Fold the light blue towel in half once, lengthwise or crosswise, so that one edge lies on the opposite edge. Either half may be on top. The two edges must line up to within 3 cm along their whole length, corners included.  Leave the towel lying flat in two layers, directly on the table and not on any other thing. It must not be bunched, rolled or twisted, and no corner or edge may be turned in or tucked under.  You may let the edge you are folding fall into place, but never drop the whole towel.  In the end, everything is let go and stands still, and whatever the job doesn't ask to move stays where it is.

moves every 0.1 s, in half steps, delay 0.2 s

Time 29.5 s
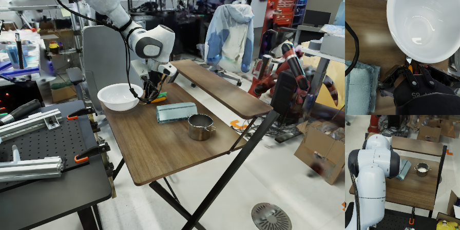C532 R470626482470595504458483589028e416492417

R512510520505496497476
R512508520505496497484
R509510518505496497489
R507510513505498497489
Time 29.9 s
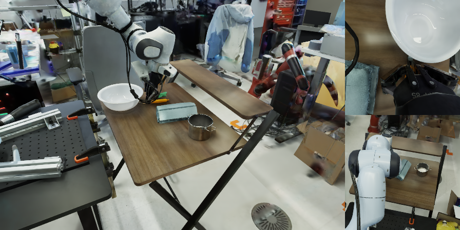C532 R471627483470595504458483589011e416493418

R507510511504498498489
R504510508
R503510505
R500510503
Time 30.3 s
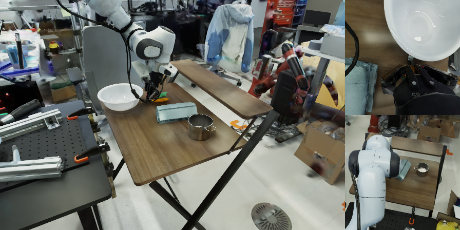C532 R472627484471596506457482588011e416494418

R499510502
R500510500
R500510500
R500510500
R500510500
R500510500
R500510500
R500510500
R500510500
R500510500
R500510500
R498510499
R498510499
R498510499
R503502487
R507496475
R510494459500498500490
R513494446500494500490
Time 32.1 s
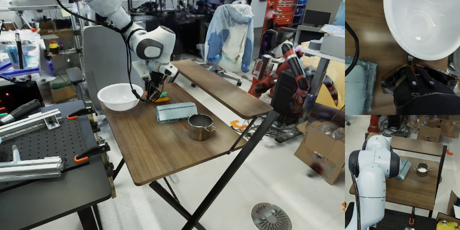C532 R472627484471596506457481588011e416494417

R510494436500490500490
R504494434498488499490
R497494436497488500490
R491494447496490499490
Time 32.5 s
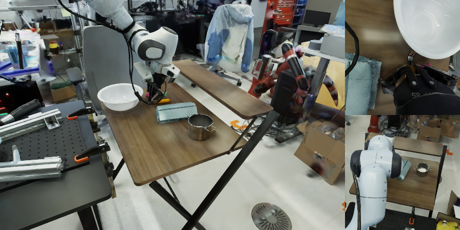C532 R475627480471595507453479586011e417494416

R487494449494492501490
R486494447493492499490
R485496445493490499490
R485496442493490499490
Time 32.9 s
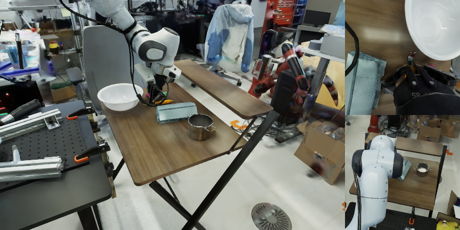C532 R476627478471595507451479585011e418493415

R485496439493490499490
R485496442493492499490
R500500500500500500490
hold
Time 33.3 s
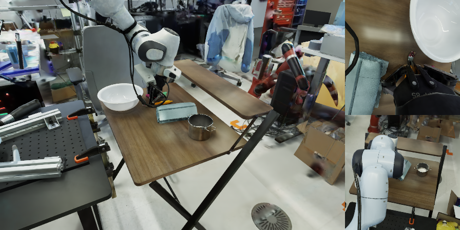C532 R476627477471595507449478583011e418492414

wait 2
R500488497500498500490
R498474493500496500490
R494470482500490500490
R492466475500486500490
R490464471500486500490
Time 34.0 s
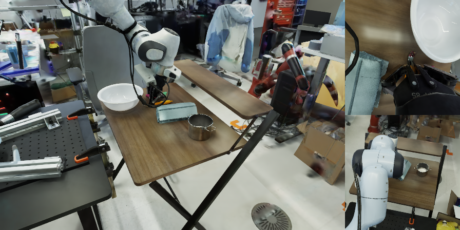C532 R476627477471595507448478582011e418492414

R489470466497488500490
R486474463497488500490
R486478460497488500490
R484478462496490502490
